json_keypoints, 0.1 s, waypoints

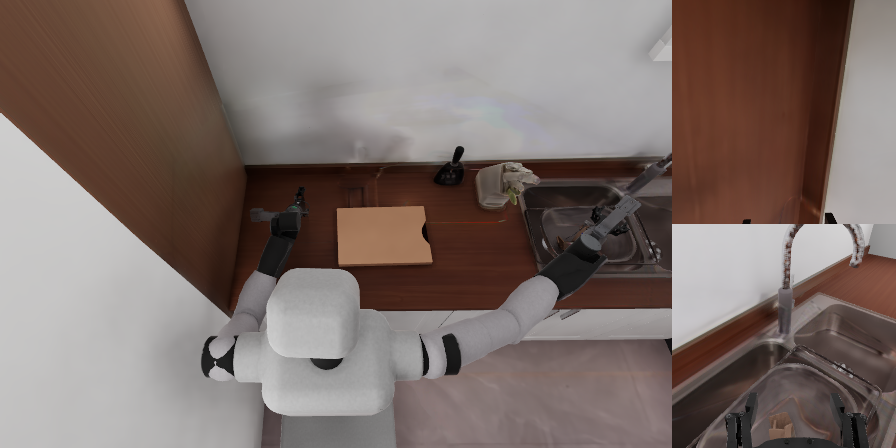R 449 -898 220, 58 -74 -34, -79 -62 0, 70. L 610 107 105, 75 -15 -64, 66 7 75, 70. Camera -136 -35 1255, 49 2 -87, -1 -100 -2
{"right": {"points": [379.6, -808.8, 260.1, 484.6, -869.8, 219.5, 414.3, -925.2, 219.6]}, "left": {"points": [519.8, 124.8, 181.7, 639.6, 110.1, 138.5, 580.2, 103.6, 70.6]}}

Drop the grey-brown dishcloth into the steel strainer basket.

{"right": {"points": [373.4, -800.0, 264.8, 478.5, -860.6, 223.7, 407.8, -916.5, 224.2]}, "left": {"points": [519.5, 126.1, 180.8, 639.3, 109.9, 138.1, 580.2, 104.2, 70.0]}}
